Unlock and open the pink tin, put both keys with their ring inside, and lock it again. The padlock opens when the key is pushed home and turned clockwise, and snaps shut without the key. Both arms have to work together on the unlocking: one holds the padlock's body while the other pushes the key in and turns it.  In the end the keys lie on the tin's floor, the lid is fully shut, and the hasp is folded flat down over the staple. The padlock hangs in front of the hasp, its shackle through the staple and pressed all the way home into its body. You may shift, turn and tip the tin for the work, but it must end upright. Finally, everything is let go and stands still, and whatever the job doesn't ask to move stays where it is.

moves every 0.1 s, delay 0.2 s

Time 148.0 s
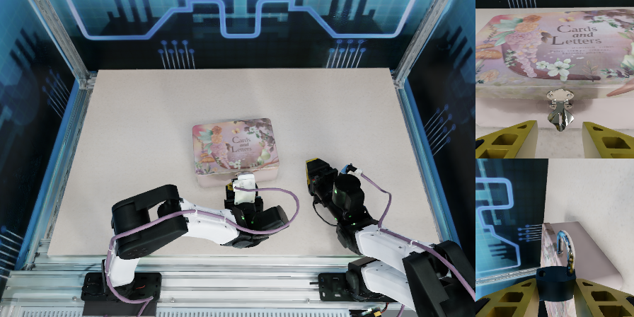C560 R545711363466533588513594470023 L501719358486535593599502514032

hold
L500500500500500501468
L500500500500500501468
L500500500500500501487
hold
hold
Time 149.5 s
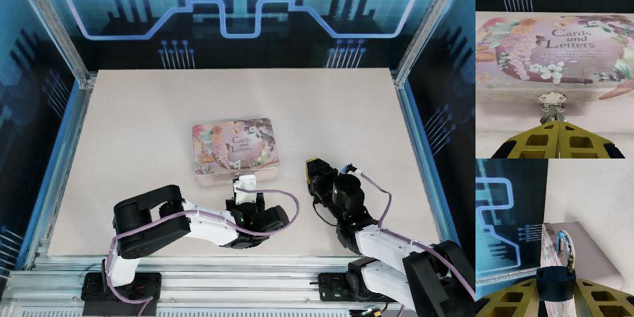C560 R545711363466533588513594470023 L502720359488531594599500512000

L492517506504498504500
L491516506503498503500
L490516505502498503500
L488518506501497504500
L487519507501497504500
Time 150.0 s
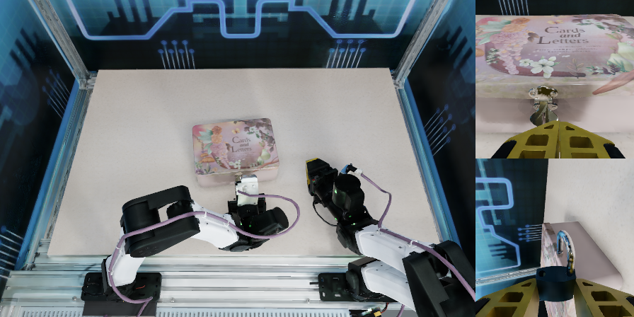C560 R545711363466533588513594470023 L504722359490528596599499510000

L487518507501497505500
L488518505501498504500
L488518503501498504500
L488518502500498504500
L488517502500498505500
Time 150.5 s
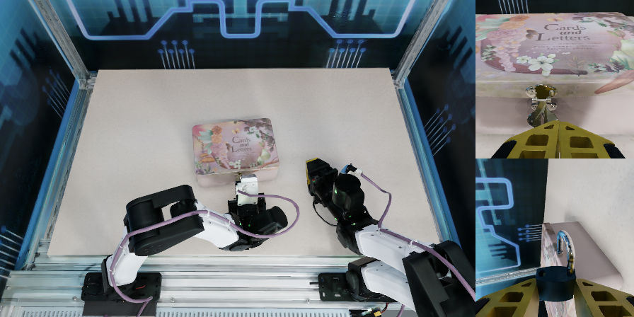C560 R545711363466533588513594470023 L504724361490527596599499511000

L488515502500498505500
L488515502500497505500
L488515502500498505500
L488515502500498505500
L489513502500498504500
L492506502501498502500
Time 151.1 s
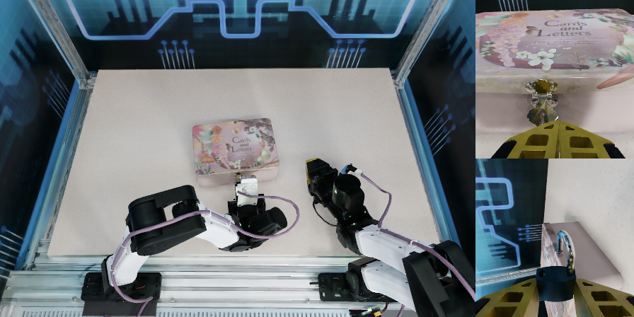C560 R545711363466533588513594470023 L503726361489527596599501511000

L497501502
L499499501
hold
hold
hold
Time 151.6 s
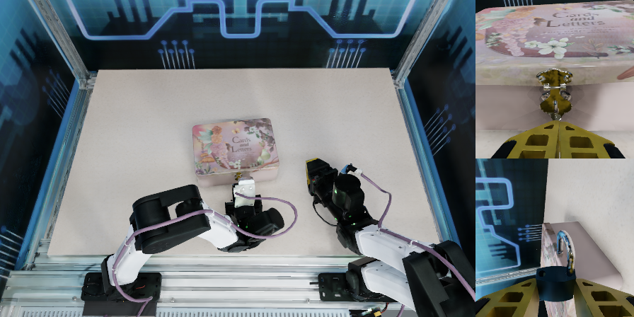C560 R545711363466533588513594470023 L501728361487526596599503513000

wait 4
L500500501
L499501502
L499501504
L500501505
L501500505
L502500505
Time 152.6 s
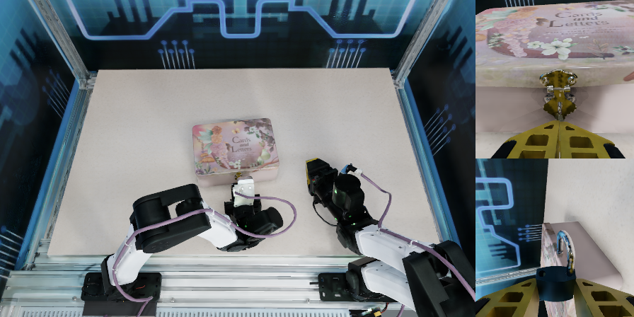C560 R545711363466533588513594470023 L500728362486526596599504514000

L502500505
L502501505
L503501504
L504500503
L505500502499502498500
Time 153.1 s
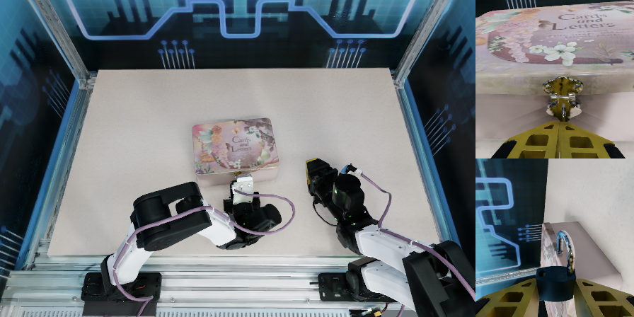C560 R545711363466533588513594470023 L499728364485525596599505514000

L505500501499502498500
L505500501499502497500
L505500501499502497500
L504500501499502498500
L504500500
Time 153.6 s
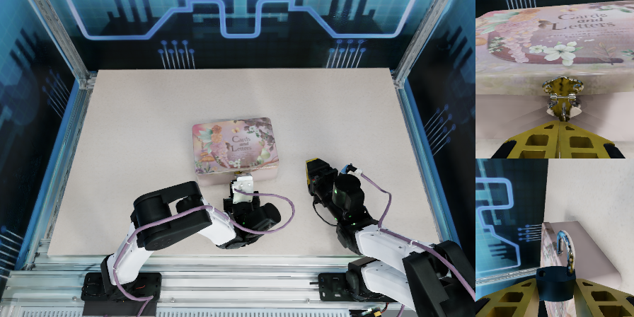C560 R545711363466533588513594470023 L499728364486525596599504514000

L502500500
hold
hold
hold
hold
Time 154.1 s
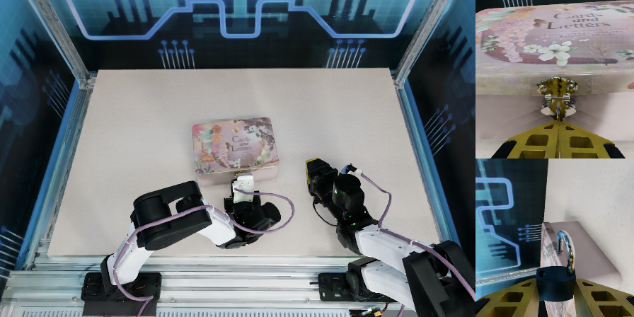C560 R545711363466533588513594470023 L500728365487526596599503512000

L500498495
L501497491
L501496488
L500495487
L501492486
L501490487
L501487488502498498500
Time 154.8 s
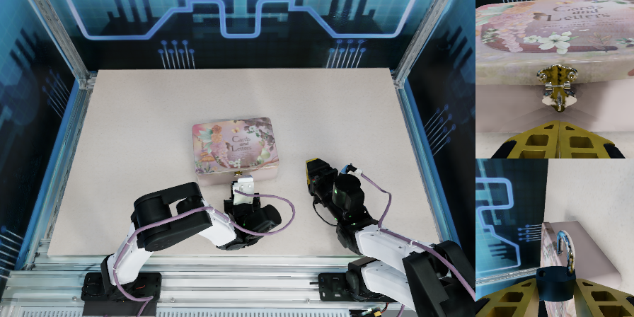C560 R545711363466533588513594470023 L500730362488528595599505511000

L501485490502498498500
L501483493503497497500
L502482496504498497500
L503481498504498497500
L504481498504498497500
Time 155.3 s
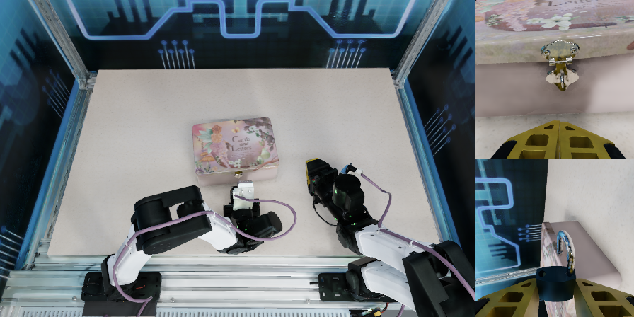C560 R545711363466533588513594470023 L499731359487530595599507511000

L504481498504498497500
L505483498504498497500
L503489499503499498500
L500496500
hold
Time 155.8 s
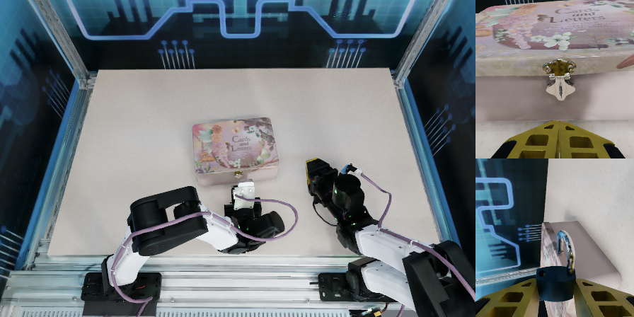C560 R545711363466533588513594470023 L501727359487527595599503513000

hold
hold
L500478497500500500520
L500454494500500500520
L500440497496501501515
L500438500493501503500
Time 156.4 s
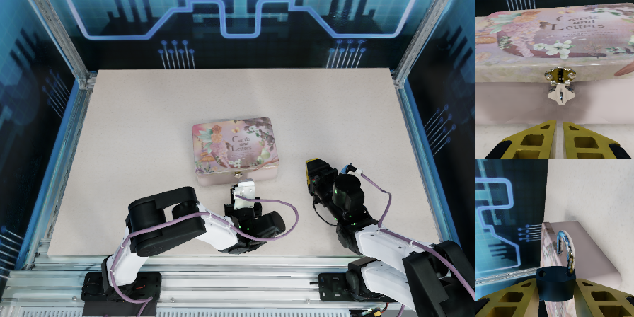C560 R545711363466533588513594470023 L500722358486526595599504513019

R479506493498501501490 L495463505482503511500
R457512487497501501490 L491489508472506519500
R441516483497502502490 L487507512464508522500
R444512487499507504490 L485513513460510521500
R449501495504512506490 L487514510458512518500
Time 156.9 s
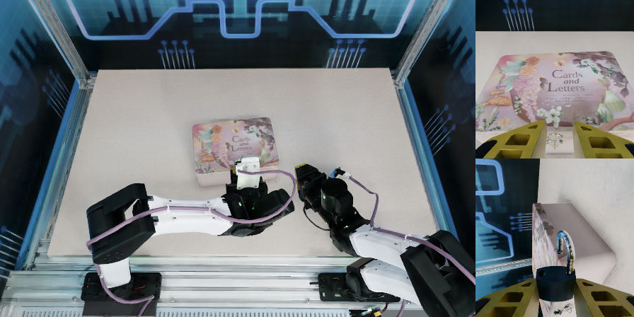C560 R531718356460540582519592465023 L502700362487539591599509511019

R447494499507514509490 L489514508457513515500
R446495498508513510490 L491516507456514512500
R446499497508513511490 L492521506455514510500
R458499501507512510490 L493530504453515508500
R469498505506511509490 L493536502452516506500
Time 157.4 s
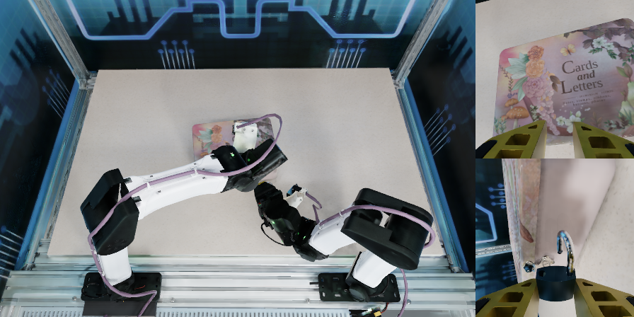C560 R505724350461539583519592466023 L498695372488571570598520496019

R486496517505510507490 L494538499452516501500
R495499525503508505490 L496536497453515496500
R500500520502505503490 L498536494458513494500
R502500514501504502490 L500535492463512492500
R500500506 L502539487472510494500
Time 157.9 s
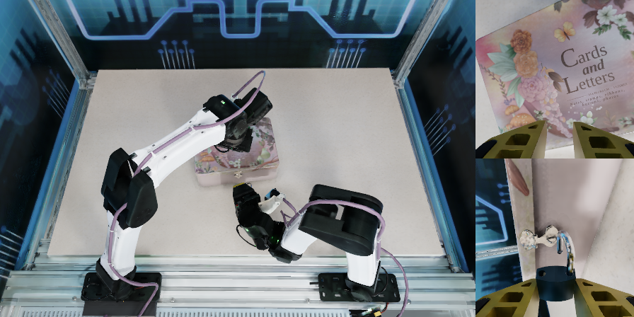C560 R496725354465533588510595469023 L494701380495594533597513478019

R498501503 L505542485480508496500
R498501503 L507536486486506497500
R498501503 L506531489489504498500
R499501503 L508523493491503497500
R500501502 L508520495493503497500
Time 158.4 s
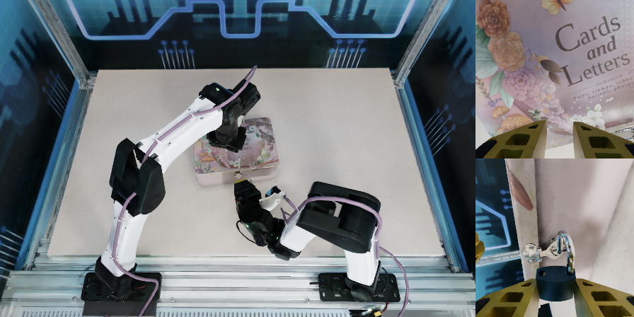C560 R496725355465532588509595469023 L492708378498599515596506471019

R501501502 L508520496493503497500
L507520496493503497500
L506519496494502498500
L504515497495502499500
L502507499
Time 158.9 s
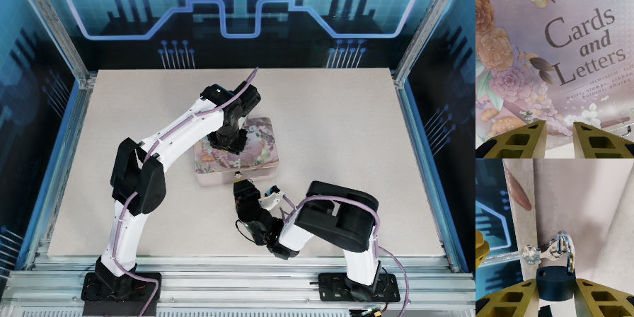C560 R496725355466532588509595469023 L494711377501599511595503469019

hold
L500497501
L499497502
L499497502
L499497502
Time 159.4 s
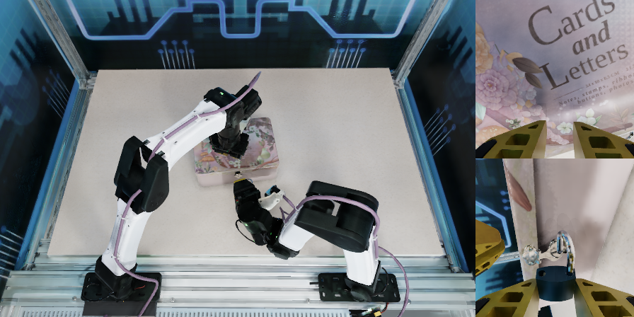C560 R496725355466532588509595469023 L494714376501600508595501468019

L499497502
L500497501
L500497501
L501497501
L501497501
L501498501
hold
L500502500
L500505500
L500505499
L499508499
L498511498
L498511497
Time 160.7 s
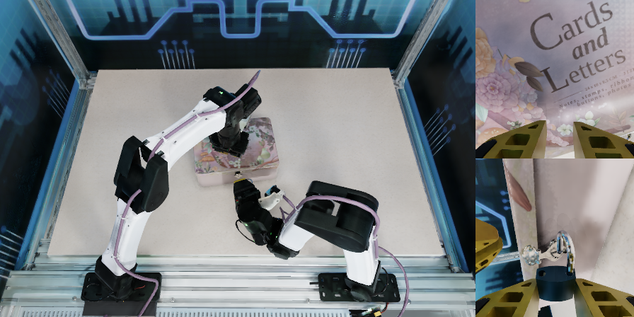C560 R496725355466532588509595469023 L495713377502600509595501468019

L497513497
L498513497
L498512497
L498512497
L498512498
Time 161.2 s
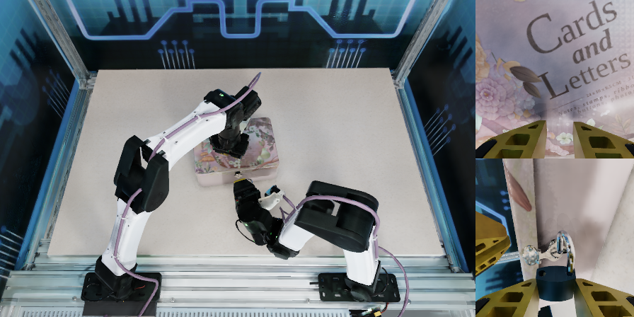C560 R496725355466532588509595469023 L495716377502600509595501468019

L497512497
L497513496
L497514497
L497513496
L500500500500500500500
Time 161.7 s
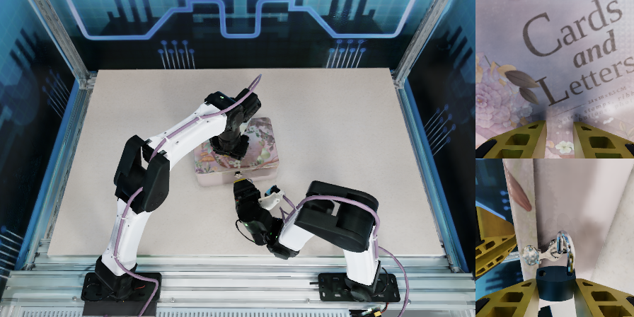C560 R496725355466532588509595469023 L495717377503600510595501468019

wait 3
L500504500
L500506500
L500510500
L500513499
L499515498
L498514497
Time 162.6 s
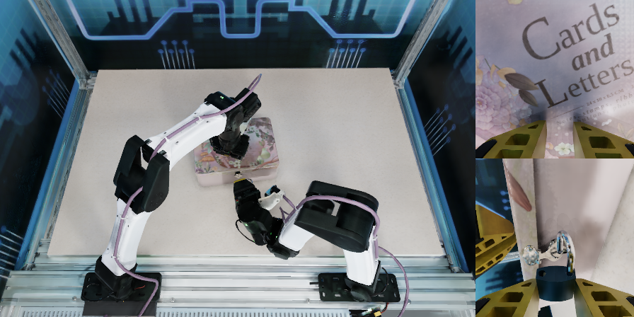C560 R496725355466532588509595469023 L496717378504599511595500468019

L497514497
L497514497
L497514497
L497514497
L497514497
L497514497
L497514496
R498500501 L497514497
R496501502 L497514496
R494501504 L497514497
R494502504 L497514497
R494502504 L497514496
R495503503 L497514497
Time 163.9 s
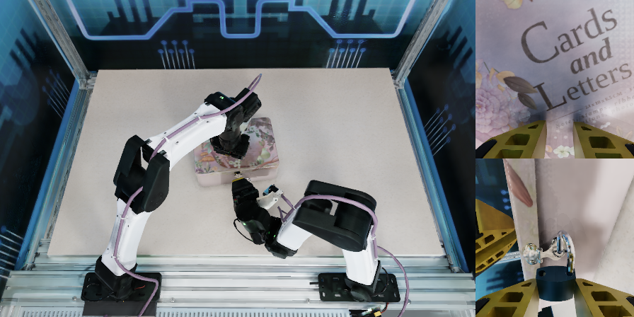C560 R494725357466531589508595470023 L496717378504599511595500468019

R497504502 L497514497
R499504501 L497514497
R500504500 L497514496
R500504499 L497514497
R500504499 L497514497
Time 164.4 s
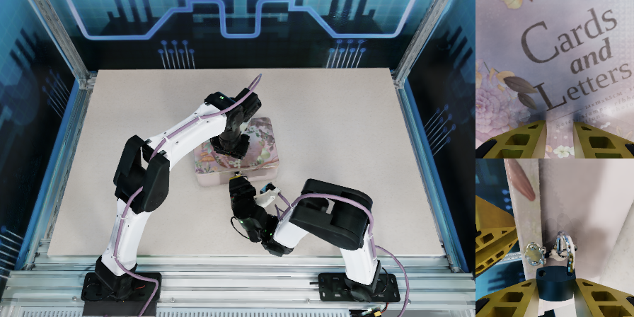C560 R493725358466531589508595470023 L496717378504599511595500468019

R500504499 L497514496
R500504499 L497514497
R500504499 L497514497
R500503499 L497514497
R500503499 L497514497
R500503499 L497514496
R500502499 L497514496
L497514497
L497514497
L497514497
L497514496
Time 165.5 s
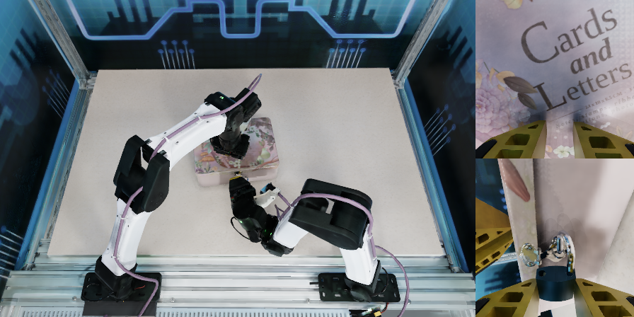C560 R493726358466532588509595469023 L496717378504599511595500468019

L497514497
R499500501 L497514497
R498500501 L497514497
R498500501 L497514497
L497514496
L497514497
L497514497
L497514497
L497514497
L497514497
L497514496
R499500500 L497514497
R497500500 L497514497
R496500500 L497514496
R495500500 L497514497
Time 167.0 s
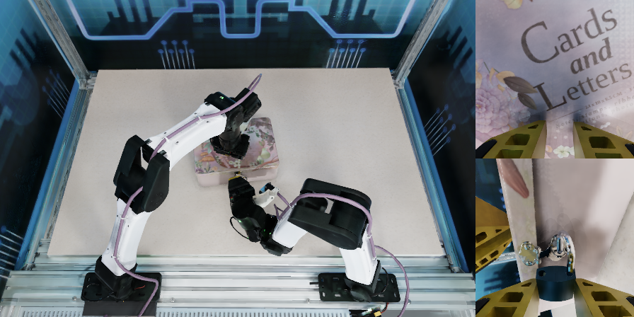C560 R492726358466532588509595469023 L496717378504599511595500468019

R495500499 L497514497
R494500498 L497514496
R494499498 L497514496
R494498499 L497514496
R495497499 L497514495
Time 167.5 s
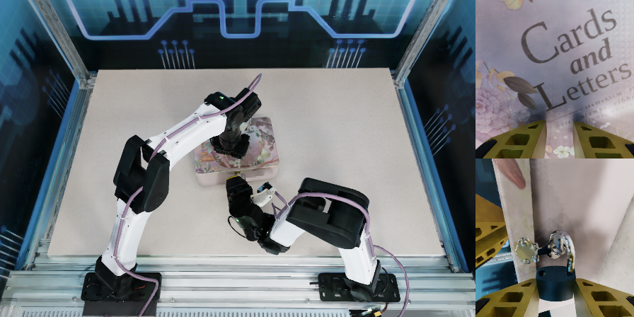C560 R491726359466533588510595469023 L496717378504599512595500468019

R496497498 L497514495
R498497498 L496514494497500502500
R498496498 L496514494497500502500
R498496498 L497514494497500502500
R498496498 L497514494497500502500
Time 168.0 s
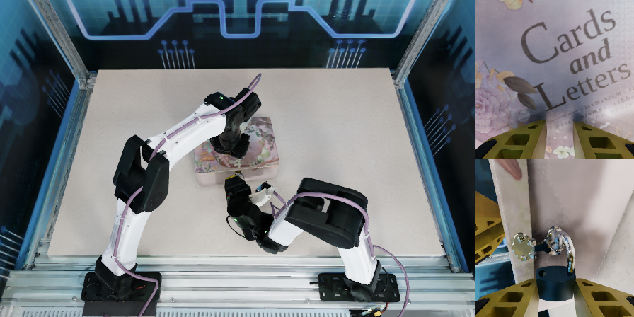C560 R490727359466533588510594469023 L496717379504599512595500468020

R499497498 L496514494497500502500
R500498499 L496514494497500502500
R501498500 L496514494497500502500
L496514494497500502500
L496514494497500502500
L497514494497500502500
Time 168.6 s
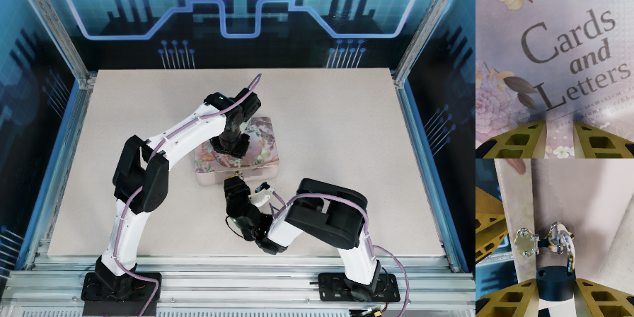C560 R490726358467532589510595469023 L496717379505599512595500468020

L496514494497500502500
L496514494497500502500
R498500500 L496514494497500502500
R496501500498500501490 L496514494497500503500
R496503500495500500490 L496514494497500503500
R496506501491500499490 L496514494497500503500
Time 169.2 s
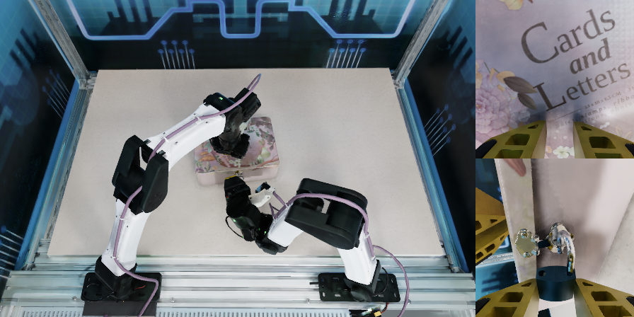C560 R490726358467532589509595469023 L496717379505599513595499468020

R499509502489500497490 L496514494497500503500
R500509502487499497490 L496514494497500503500
R501507501489499497490 L497514494496500503500
R501504499492498498490 L496514494496500503500
R501503498494497498490 L496514494496500503500
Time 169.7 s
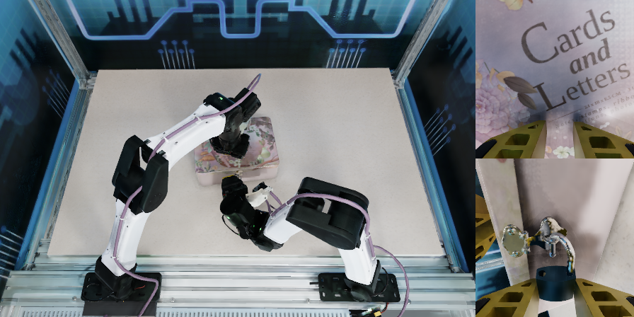C560 R488728359469539586508592461023 L496717379505599513595499468020

R501502498495497498490 L496514494496500503500
R501501497496497498490 L497514494496500502500
R500501498496497498490 L497514494496500502500
R500501498497497499490 L496514494496500503500
R500501498498498499490 L496514494497500503500
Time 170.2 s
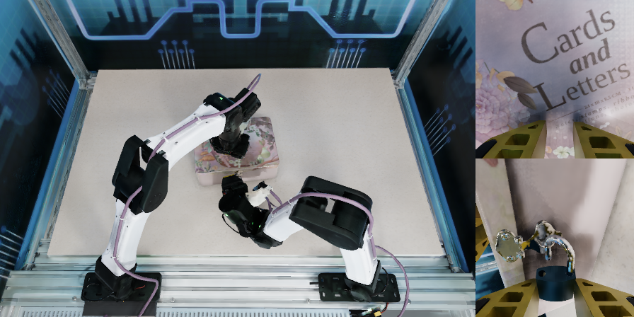C560 R488728359469542585509591459023 L496717379505599513595499468020

L496514494497500503500
L496514494496500503500
L496514494496500503500
L496514494496500503500
R501503499500497494490 L496514494496500503500
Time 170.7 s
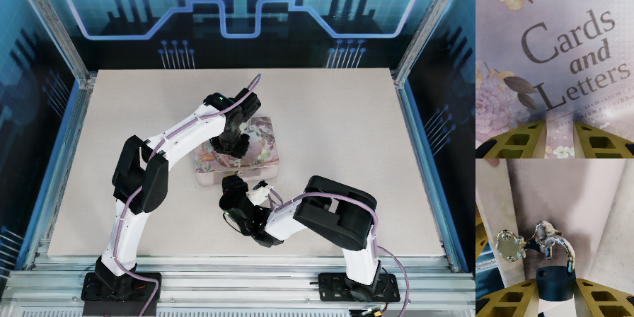C560 R489728359468544584510590457023 L496717379505599513595499468020

R501505499501495489490 L496514494496500503500
R501506498501492483490 L496514494496500503500
R501507498502490480490 L496514494496500503500
R502507498502489478490 L496514494496500502500
R502507497502489477490 L497514494496500502500
R502507497502489477490 L496514494496500503500
R502507498503488477490 L496514494497500503500
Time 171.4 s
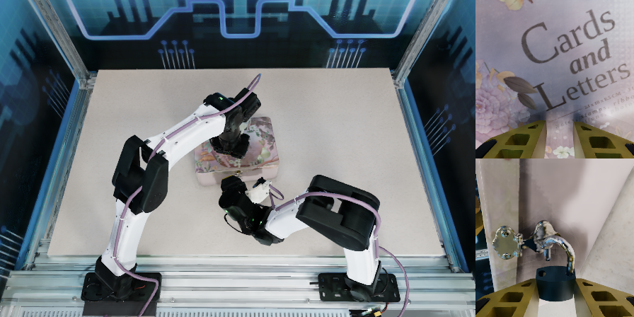C560 R490730358469549581530586459023 L496717379505599513595499468020

R503507498503488477490 L496514494497500503500
R503507498503488477490 L496514494496500503500
R503507498502488477490 L496514494496500503500
R503506499502488477490 L496514494496500503500
R504506499502488476490 L496514494496500503500
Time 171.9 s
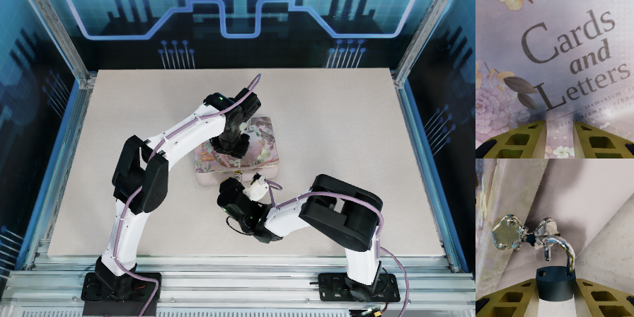C560 R491732357471555578554577466023 L496717379505599513595499468020

R504506499502488477490 L496514494496500503500
R504505499503488477490 L496514494496500503500
R504505500503488477490 L496514494496500503500
R504505500504488477490 L496514494496500503500
R505505501505488477490 L496514494496500503500
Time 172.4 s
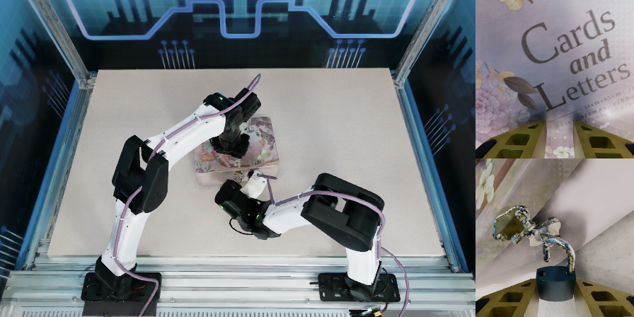C560 R493734357475561576575561475023 L496717379505599513595499468020

R505505502506489477490 L496514494496500503500
R505505503508489477490 L496514494496500503500
R505504505510490478490 L497514494496500503500
R505505506512491478490 L497514494496500503500
R505505508515492479490 L496514494496500503500
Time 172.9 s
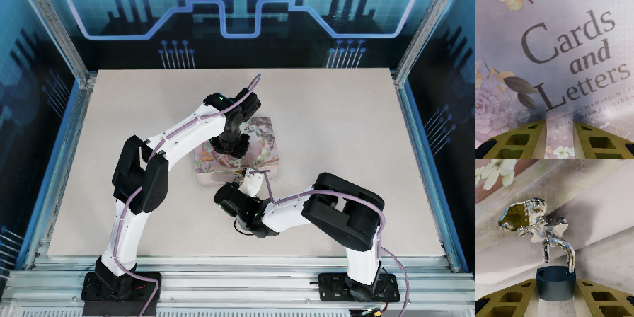C560 R496735357479563575589544488023 L496717379505599513595499468020

R505505509517493479490 L496514494496500503500
R504504509519494481490 L496514494496500503500
R504503509520495482490 L497514494496500503500
R504502509521496483490 L496514494496500503500
R504501509522497484490 L496514494496500503500
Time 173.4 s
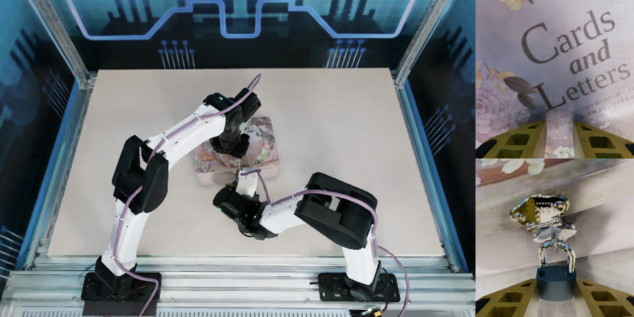C560 R498737359485557581597523502023 L496717379505599513595499468020

R504501508522497484490 L497514494496500503500
R504500508522498485490 L497513494496500502500
R503499505517499489490 L496513494496500502500
R502499503512499493490 L496514494496500503500
R501499501508499496490 L496514494497500503500
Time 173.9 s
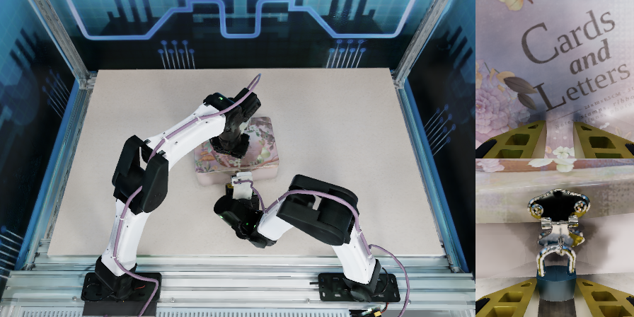C560 R500738362490541591599504509023 L496717379505599513595499468020

R501500500506500498490 L496514494497500503500
R501501500505501499490 L496514494496500503500
R502501500505501499490 L496514493496500503500
R501501500504501500490 L497513493496500502500
L496514493496500503500
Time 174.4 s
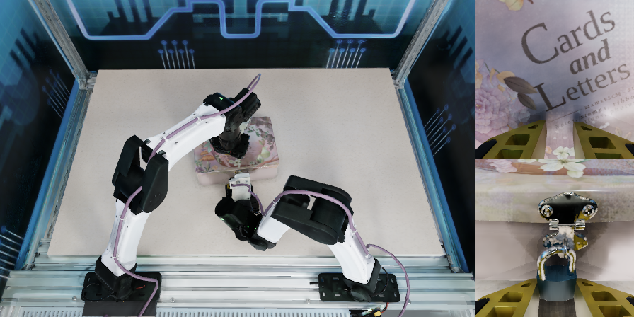C560 R500737363490537592599500511023 L496717379505599513595500468020

L496514494496500503500
L496514494496500503500
L496514494496500503500
L496513494496500503500
L496513494496500503500
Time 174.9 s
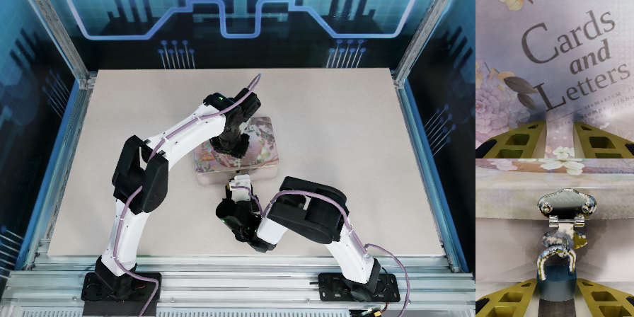C560 R500737363490535593599500511023 L496717379505599513595500468020

L496514494496500503500
L496513494497500503500
L496513494497500503500
L496514494496500503500
L497514493496500502500
L497514493496500502500
L496513494496500503500
L496513494496500503500
L496513494497500503500
L496513494497500503500
R502500500 L496514494496500503500
R503500500 L497514493496500503500
R504499499 L497514493496500502500
R505498500 L496514493496500503500
R504497500 L496513494496500503500
R503496501 L496513494497500503500
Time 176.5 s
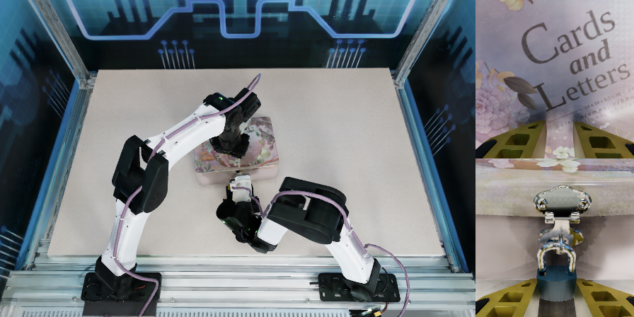C560 R501738363491535593599500510023 L496717379505599513595499468020

R502495501 L496513494496500503500
R502495501 L496514494496500503500
R502495501 L497514493496500502500
R502496501 L496513494496500503500
R502496501 L496514494496500503500
R501496501 L496513494497500503500
R500496502 L496513494497500503500
